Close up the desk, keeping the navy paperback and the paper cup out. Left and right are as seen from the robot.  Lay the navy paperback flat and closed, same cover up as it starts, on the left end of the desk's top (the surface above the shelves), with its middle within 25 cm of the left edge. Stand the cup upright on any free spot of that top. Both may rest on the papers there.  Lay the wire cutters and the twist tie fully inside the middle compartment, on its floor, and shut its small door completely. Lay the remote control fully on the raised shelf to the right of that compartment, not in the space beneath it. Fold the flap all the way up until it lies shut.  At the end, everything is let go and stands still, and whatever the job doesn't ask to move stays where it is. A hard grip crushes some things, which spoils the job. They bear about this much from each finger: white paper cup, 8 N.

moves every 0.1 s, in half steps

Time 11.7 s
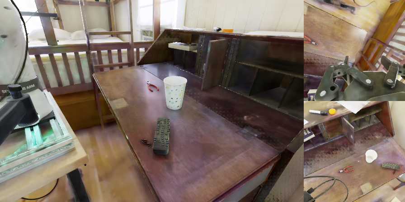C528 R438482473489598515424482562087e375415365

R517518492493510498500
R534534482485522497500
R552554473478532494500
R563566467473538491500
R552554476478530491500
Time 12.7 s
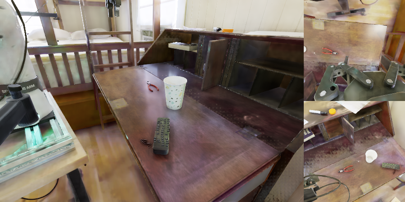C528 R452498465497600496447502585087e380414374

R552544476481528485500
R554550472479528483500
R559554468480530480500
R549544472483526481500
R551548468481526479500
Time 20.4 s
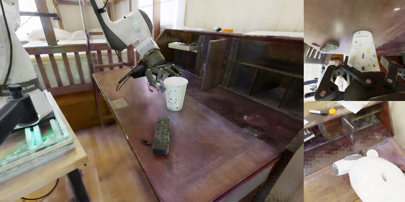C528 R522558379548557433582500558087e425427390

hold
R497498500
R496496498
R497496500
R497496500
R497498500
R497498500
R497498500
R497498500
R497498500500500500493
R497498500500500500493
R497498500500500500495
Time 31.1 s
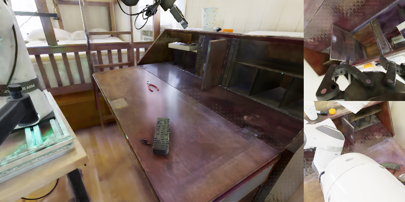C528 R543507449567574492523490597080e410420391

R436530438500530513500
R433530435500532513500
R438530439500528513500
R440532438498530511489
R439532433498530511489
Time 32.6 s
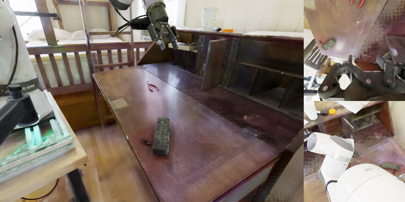C528 R519526409533581451577506563070e406418386

R471544426492532503500
R479548426493532500500
R481552426492532499500
R485554424492532499500
R487554424489530498500
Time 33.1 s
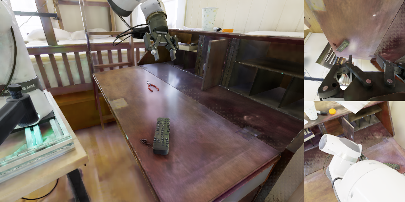C528 R513534391518578440590511542070e409419387

R489554423489530498500
R497540450493520498500
R498540448492520496500
R499542443491524494500
R499548433490526493500
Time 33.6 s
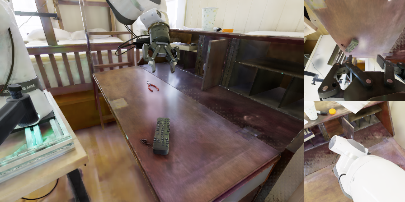C528 R511541380509575434596512526070e414421388

R504540449491520494500
R508542444490520493500
R510544440490522490500
R512548430489524488500
R517538447491518492500
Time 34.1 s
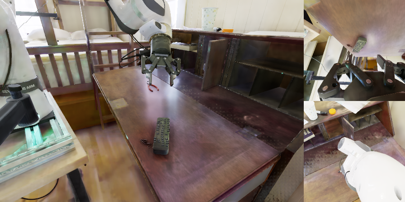C528 R508549367499571429599509508070e420424390

R522540443490516490500
R524542446492516489500
R523542447490516487500
R524542452493514488500
R527536467494508489500
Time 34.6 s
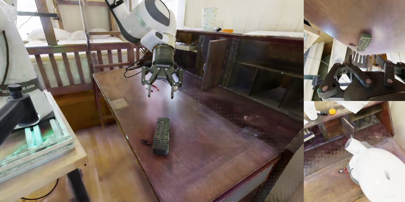C528 R506555354491566426600504491070e426428392

R528532474496504491500
R527528479498502491500
R525526481498502491500
R524524482498500491500
R523524485500500493500
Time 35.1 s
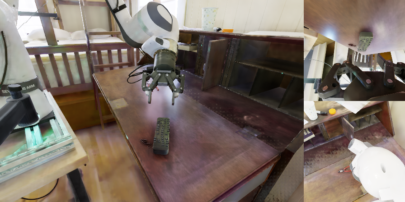C528 R506558350489565425599500485070e429431393

R525524486500500493500
R525524486500498493500
R525524486500498493500
R524520492
R525518496500494497500
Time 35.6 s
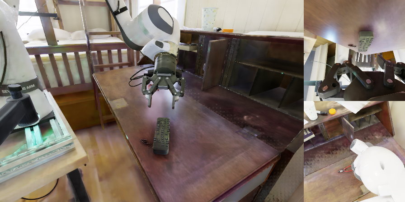C528 R506559347488564424598498482070e430432393

R526514501500494497500
R524514502500494497500
R524514502500494497500
R521514501500494497500
R518512501500494497500
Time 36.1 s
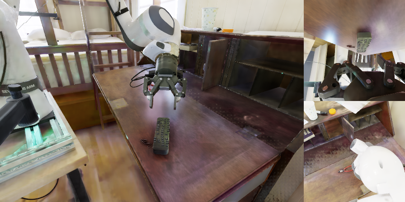C528 R508560347489564424598497483070e431432393

R514510502
R508506501
R504502502
hold
hold
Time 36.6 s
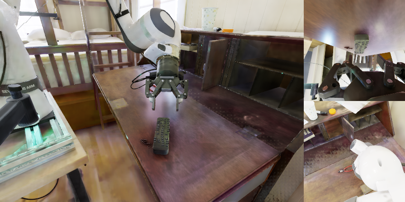C528 R510561347491564424599496485070e433433393

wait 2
R498498501
R498498501
R498498501
hold
R498496501
R495512504500498500500
R494526505500496500500
R492540506
R490548503
R490550500500496503500
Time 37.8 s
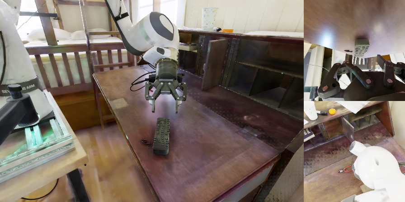C528 R510564348492565424599496486070e433434394

R492544499
R493532498
R495526496
R498522497
R498524497
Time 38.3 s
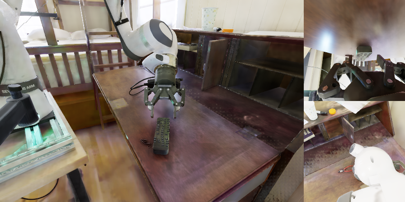C528 R509570349492565424599497487070e436437395

R498526497
R498528497
R499522496
R500516497e507512515
R502510496e505510514
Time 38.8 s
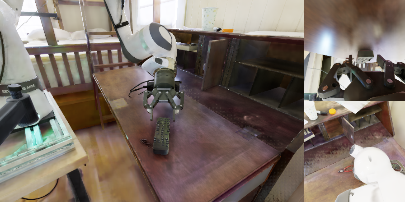C528 R508573349492565424599497488070e437438396

R502506496
R502504496
R502504496
R500504497
R500504500
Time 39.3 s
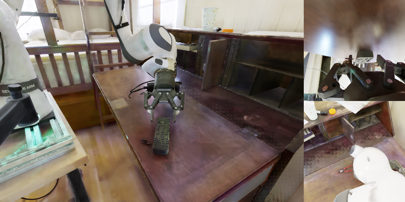C528 R509573348493565424599497488070e437439397

hold
hold
hold
R500500500502502499460
R500500500500502500460
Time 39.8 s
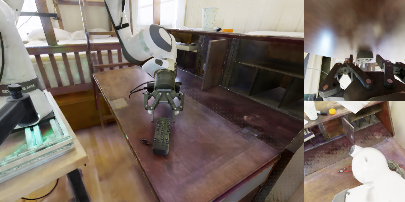C528 R509574348493564424599496488061e437439398

R500500500500500500460
R498500501500500500460
R498500501500500500460
R497500500500500500460
R498500501500500500460
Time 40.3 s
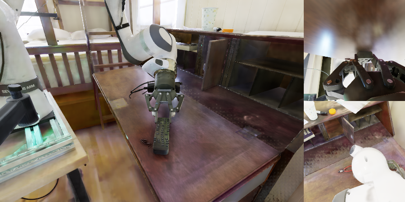C528 R509574348493564424599496487042e437439398

R497500500500500500460
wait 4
R498474501502498503490
R498450501504494505490
R502430503511484514490
R505412504519472521490
R513410508524466525490
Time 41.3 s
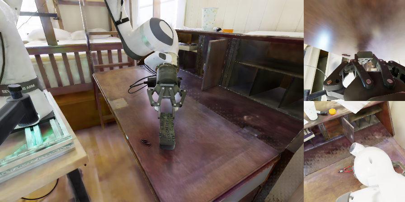C528 R511569349495566425600501494042e435437396

R520416513528462527490
R530428520529460525490
R536438528533458523490
R544444532533456520490
R551444534533456517490
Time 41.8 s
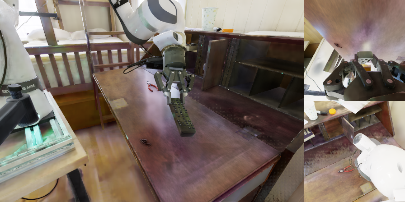C528 R520557353502579438596515523042e428429388

R561442534531456514490
R568442533530454510490
R577442535529454505490
R579442535530454503490
R557454525521466501490
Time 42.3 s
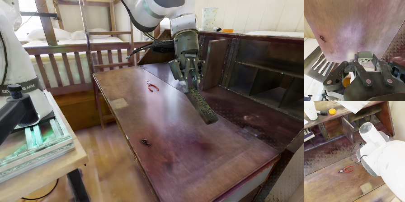C528 R533550359512589457586513550042e426426383

R558454524520466497490
R565454529521464494490
R553460523516470495490
R560454522517468492490
R566450528519464488490
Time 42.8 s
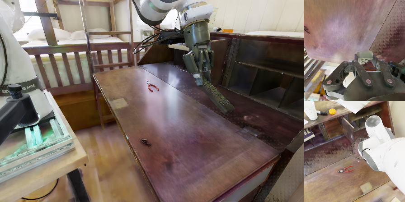C528 R544544364523593471574503567042e426426380

R555456523514470489490
R563452523513468485490
R569450528514466482490
R558458524511472484490
R565458523508470481490
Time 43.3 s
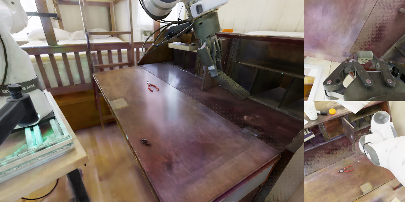C528 R554538369535592484562490578042e427426378

R575458526509466476490
R561468521505472481490
R567472519503470478490
R577474522501468472490
R588478526501464464490
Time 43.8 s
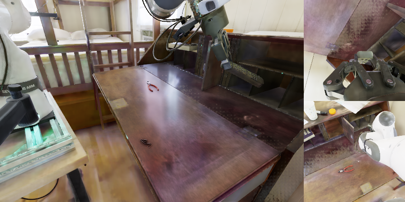C528 R566532374552586496542478588042e430428375

R594484524499462463490
R593492520495462461490
R595496516493462460490
R594498514490464460490
R593496517488464458490
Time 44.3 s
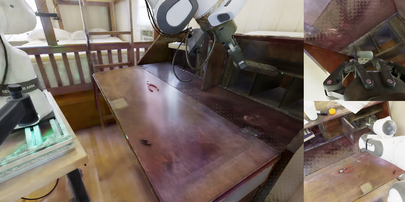C528 R580532378570571508515475596042e439436367

R593494517486464458490
R592492518483464458490
R591490517480466457490
R591488517479468456490
R600488519477468457490
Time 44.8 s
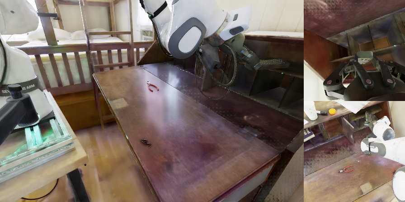C528 R591534381581557516492484598042e448448359

R608488523477470460490
R593486517483478468490
R598484513488486474490
R605482516491490479490
R602480518492492483490
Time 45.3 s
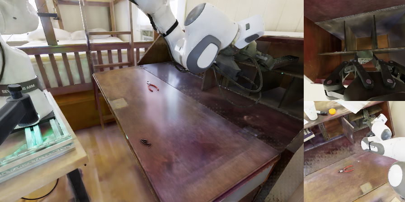C528 R605535385587545521478496597042e457463357

R603486520494494489490
R597488514496496491490
R588488511497498492490
R567488499497500492490
R559490495497500492490
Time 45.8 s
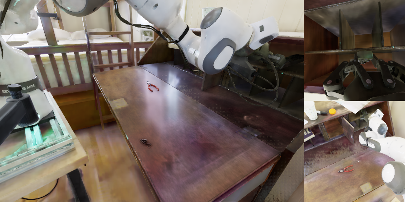C528 R618536390587543523475498597042e462478359

R551492494498500494490
R549492495496500495490e513560520
R540490493496502495490e510546520
R535492493
R532494496
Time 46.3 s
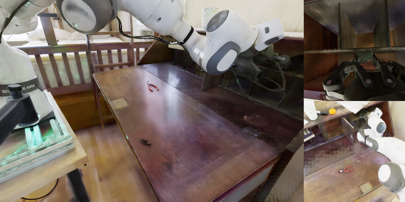C528 R624536391588542523475499597042e464486361

R532496493
R532498493
R531498491
R527498489
R522498489
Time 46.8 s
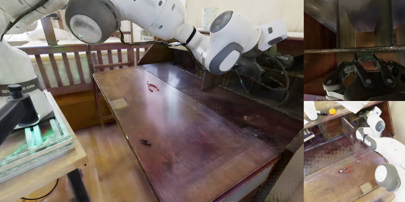C528 R627536392588542523475499597042e465492364

R516498488
R512498486
R510500487
R509500486
R508500487
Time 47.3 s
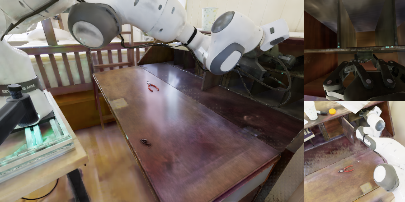C528 R629536391588541523475500597042e465494365

R506500491
R502500496
R502500499
R498500501
hold
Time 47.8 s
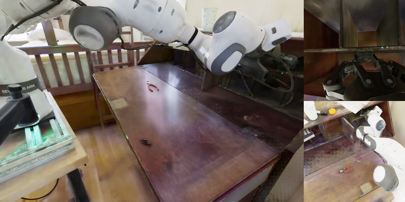C528 R629536390588541522476500597042e465495365

hold
R498500501500498500518
R498500501500498500518
R498500501500498500518
R498498501500500500511
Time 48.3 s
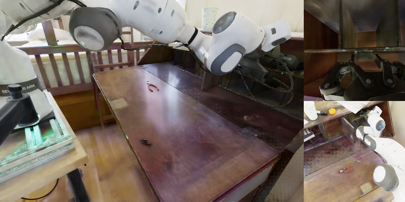C528 R629537391588541522475500597058e465495365

R499496498
R499494498
R499494498
R499496498
R499496498
R500496500
R500496500
R500496500
R485490497
R470484493
R442480486
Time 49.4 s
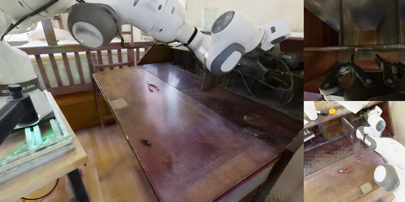C528 R628534390589540522476501597059e464492364

R417478480
R409482476500498507500
R396492469501502514500
R388502465502504519500
R379506467501506522500
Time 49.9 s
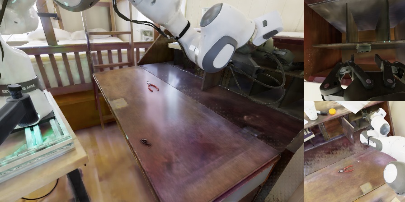C528 R617531384589541521477499597059e461474357

R399506479502504519500
R399514476501508522492
R398520472502512526492
R395526467503514530495
R411518479501510524500
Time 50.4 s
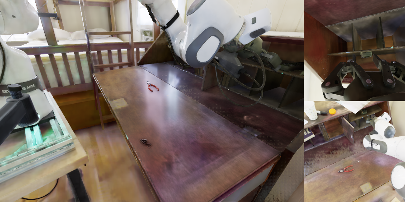C528 R603534377584551516484496599051e454458356

R410518478502512526500
R406524476503514528500
R400528471504516532500
R415520481502512526500
R414518483502512526489
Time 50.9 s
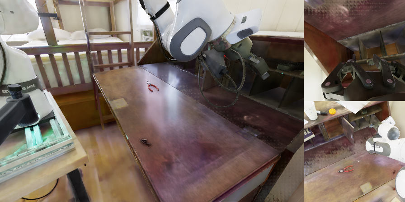C528 R591538369578562510493492599051e448448357

R410520481503514528489
R403524476505516529492
R421518485503512523500
R418516485503512523489
R412520484504514525489
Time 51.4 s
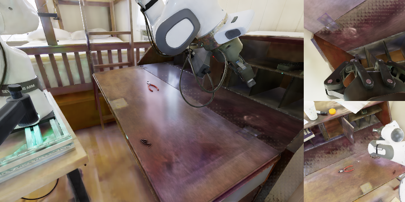C528 R577543361569572504505490599033e441440358

R404524480505516529492
R422516489504512522500
R422512489504512522500
R416516489505514524500
R408520482505516526500
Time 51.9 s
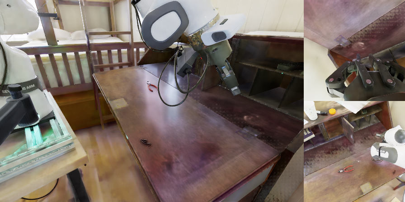C528 R565547355559580500516489598029e436434359

R426514491503512520500
R424512493505512519500
R418516492506514521500
R410520488505516524500
R427512493505512519500
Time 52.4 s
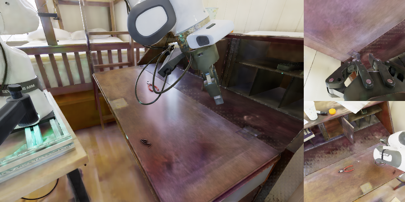C528 R550552348547588496529489595029e430430360

R427510493505514519500
R421512492506514521500
R412516489507516522500
R429510496506512518500
R428510495506514518500
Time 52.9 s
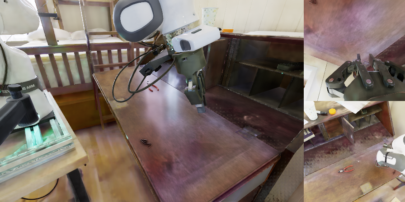C528 R536556342536593495540490591029e425426361

R424512495506514518500
R416516491507516520500
R432510497505512516500
R431510495506514518500
R425512494508516517500
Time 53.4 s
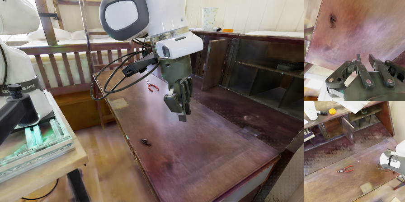C528 R522560337524597495551492585029e421424361

R417514490509518518500
R435510497507512515500
R434510495507512515500
R435508497508512517500
R435508497509514516500
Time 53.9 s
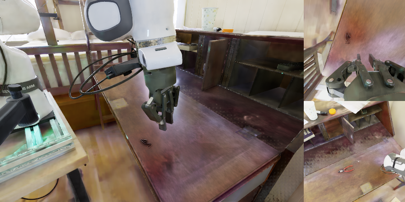C528 R510564333515599497561494579029e418423361

R443506498508512514500
R458502502506508511500
R468500507503506508500
R474498509505504506500
R476498511505504506500
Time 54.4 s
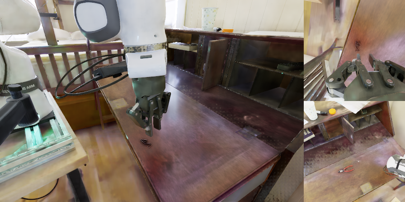C528 R500567329508600500567495574029e417422360

R479498509504502505500
R482496509504502505500
R484496509
R484496509504502505500
R487496510
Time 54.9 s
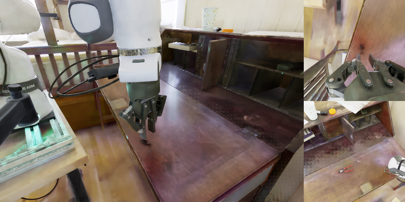C528 R497568328505600501570496571029e416422360

R491494512
R498492514
R501490514
R502490516
R502490516
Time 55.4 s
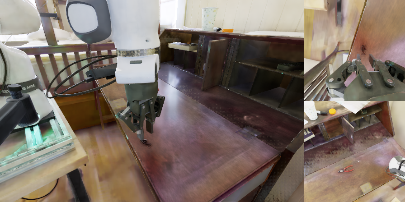C528 R495568328504600501571496571029e416422360

R504492515
R504494515
R504498512
R502500509
hold
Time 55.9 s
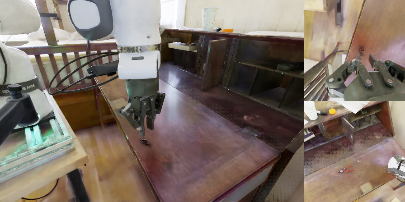C528 R496567330504600502570496571029e415421360

hold
hold
hold
R499518498500496500500
R497530500500492500500
R496540501500492500500
